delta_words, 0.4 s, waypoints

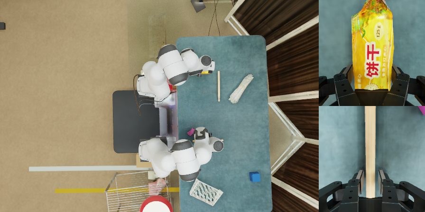R 386 1971 -214, 0 100 -1, -3 1 100, 24. L 308 1950 334, 1 100 0, -8 0 -100, 57. Camera 1995, 0 100 3, 100 0 0

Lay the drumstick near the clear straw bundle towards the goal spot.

R up 28 near 1 tipaway 0 open 19 L up 26 tipleft 1 open 24
